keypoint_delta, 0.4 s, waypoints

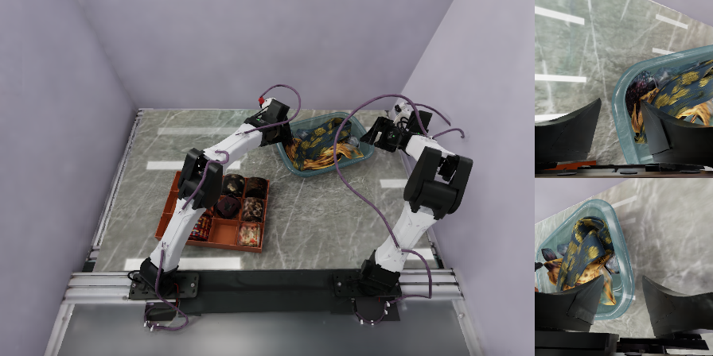R 407 768 627, -30 59 75, 90 43 3, 67. L 51 777 642, 16 72 67, 95 -29 9, 68. Camera 858, 1 86 51, 100 -2 0

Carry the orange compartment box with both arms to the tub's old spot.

R502484499495495500503498503 L491475496511490505504499506
